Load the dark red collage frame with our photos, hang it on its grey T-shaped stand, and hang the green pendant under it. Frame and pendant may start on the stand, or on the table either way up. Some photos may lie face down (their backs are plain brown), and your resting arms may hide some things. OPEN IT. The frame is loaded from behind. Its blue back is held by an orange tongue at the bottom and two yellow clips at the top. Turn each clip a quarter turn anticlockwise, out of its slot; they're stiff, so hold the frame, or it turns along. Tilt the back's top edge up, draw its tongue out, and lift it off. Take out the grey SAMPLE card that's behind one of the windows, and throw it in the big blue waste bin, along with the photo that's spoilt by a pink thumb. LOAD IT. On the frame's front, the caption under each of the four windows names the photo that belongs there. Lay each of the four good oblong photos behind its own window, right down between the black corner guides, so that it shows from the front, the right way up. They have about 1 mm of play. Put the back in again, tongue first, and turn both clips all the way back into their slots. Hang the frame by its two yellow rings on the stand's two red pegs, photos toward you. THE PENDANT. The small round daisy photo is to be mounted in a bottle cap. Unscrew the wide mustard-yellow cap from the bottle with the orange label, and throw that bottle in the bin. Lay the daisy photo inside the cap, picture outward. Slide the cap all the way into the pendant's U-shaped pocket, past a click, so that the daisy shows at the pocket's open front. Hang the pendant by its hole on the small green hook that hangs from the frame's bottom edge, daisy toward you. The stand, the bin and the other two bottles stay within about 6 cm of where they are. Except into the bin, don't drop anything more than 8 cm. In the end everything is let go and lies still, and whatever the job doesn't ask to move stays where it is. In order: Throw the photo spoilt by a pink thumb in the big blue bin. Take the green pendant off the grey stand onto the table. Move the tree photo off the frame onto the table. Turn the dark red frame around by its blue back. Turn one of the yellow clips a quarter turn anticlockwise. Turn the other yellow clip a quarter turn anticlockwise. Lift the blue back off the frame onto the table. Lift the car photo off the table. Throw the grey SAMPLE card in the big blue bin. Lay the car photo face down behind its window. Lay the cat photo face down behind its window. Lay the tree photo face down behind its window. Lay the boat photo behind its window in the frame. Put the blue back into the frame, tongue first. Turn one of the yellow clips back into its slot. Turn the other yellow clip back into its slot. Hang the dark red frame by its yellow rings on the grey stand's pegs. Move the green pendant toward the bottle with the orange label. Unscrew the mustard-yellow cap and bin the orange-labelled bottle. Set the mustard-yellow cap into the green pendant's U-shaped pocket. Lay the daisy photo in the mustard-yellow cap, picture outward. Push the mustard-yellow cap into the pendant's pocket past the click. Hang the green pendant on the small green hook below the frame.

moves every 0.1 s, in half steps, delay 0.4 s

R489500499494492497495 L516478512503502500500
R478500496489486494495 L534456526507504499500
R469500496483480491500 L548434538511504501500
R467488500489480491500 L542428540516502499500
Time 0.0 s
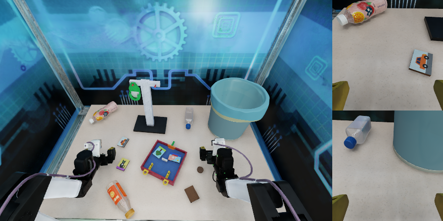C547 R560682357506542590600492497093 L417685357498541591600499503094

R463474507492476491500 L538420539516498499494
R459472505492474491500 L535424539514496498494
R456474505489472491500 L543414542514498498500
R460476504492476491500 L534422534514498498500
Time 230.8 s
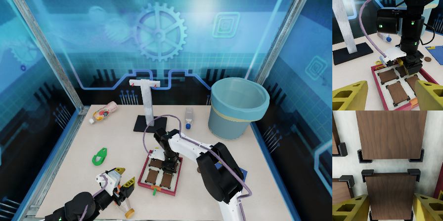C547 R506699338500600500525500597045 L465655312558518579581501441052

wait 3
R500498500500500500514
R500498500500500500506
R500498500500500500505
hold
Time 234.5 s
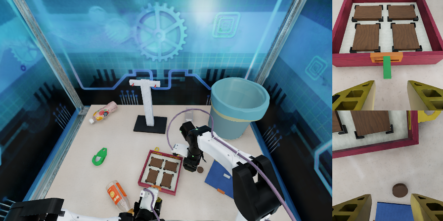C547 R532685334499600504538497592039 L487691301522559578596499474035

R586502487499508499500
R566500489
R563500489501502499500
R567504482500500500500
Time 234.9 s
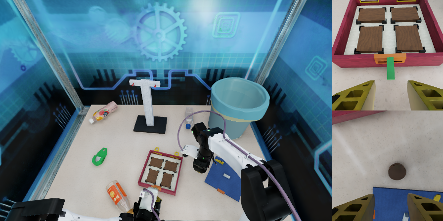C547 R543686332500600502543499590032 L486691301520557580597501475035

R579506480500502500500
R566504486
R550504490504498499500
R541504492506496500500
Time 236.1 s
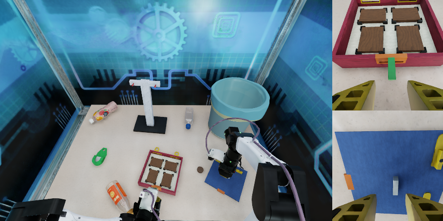C547 R571690328500600495552504585030 L486691301519557580597502476035

R516502499507498499500
R510500502507498499500
R504498502507498499500
R504498502507500499500
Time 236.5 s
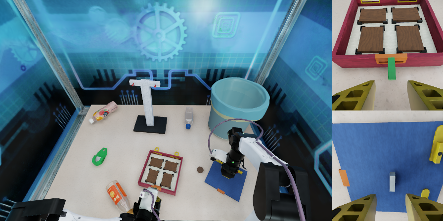C547 R574691327500600496552504585030 L486691301519557580597502476035

R504498502506500497500
R504498502506500497500
R504496502506500497500
R503496503
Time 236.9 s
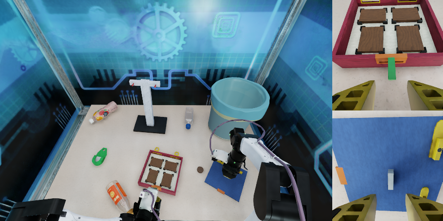C547 R574691327500600496551504586030 L486691301519557580597502476035

R503496503
hold
hold
hold
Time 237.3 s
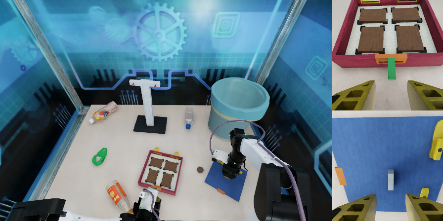C547 R574691327500600497551502586030 L486691301519557580597502476035

hold
R503518500506500500500 L502506509
R504532502510502499500 L504510513
R504532504510502499500 L505512514
R504526513510500499500 L509510516
R502520517509500498500 L510510520
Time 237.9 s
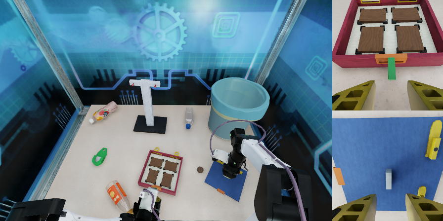C547 R575691328501600499551501586030 L486691301519557580597502476035

R502522511 L510510520
R501518507 L511510515
R500518503499500501500 L509510513
R499522501 L509510513499500496500
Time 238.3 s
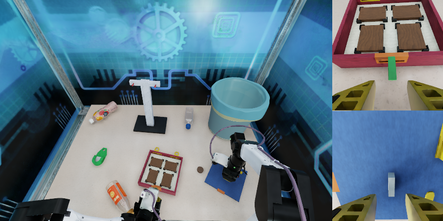C547 R575696327501600502552497585030 L486692302518557580597504476035

R497526497493500501500 L509512516
R497532494491500502500 L508512517
R497530494491500502500 L509508516
R497526494491500502500 L509504510497502494500
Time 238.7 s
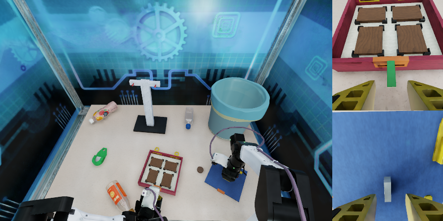C547 R576697327502600504552496585030 L487693304518557580597504476035

R497522494491500502500 L510502508497502494500
R499520496491500502500 L508502506
R499520496493500501500 L505502506
R499518496493500501500 L505502506
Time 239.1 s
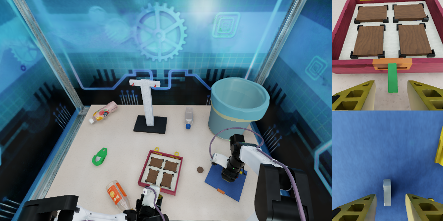C547 R576699327502600504552496585030 L487695305517557581597504477035

R500514497 L504502504
R499508499
L499504501
L496504501
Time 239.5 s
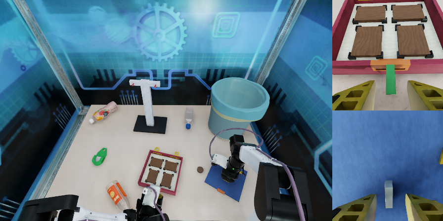C547 R576700327501600502552498585030 L487695306518557580597502477035

L494504500
L493504498
L493504498
L494502500
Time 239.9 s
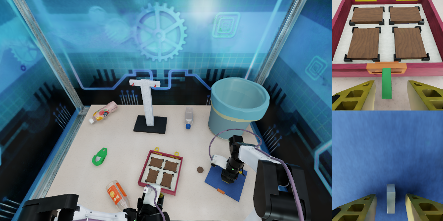C547 R575701326501600500552499585030 L489694306520557580597500476035

hold
hold
R499498501500500500470 L500500500500500500466
R499498501500500500469 L500500500500500500466
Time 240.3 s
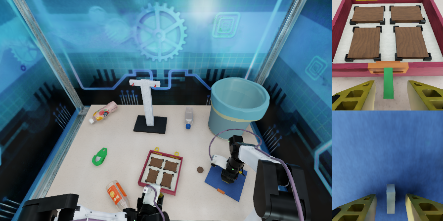C547 R575701326501600500552499585030 L488695306519557580597501476035

R501498501500500500488 L500500500501500501487
R500498500500500500493 L500500500500500500492
R500498500500500500493 L500500500500500500491
R500498500500500500493 L500500500500500500491
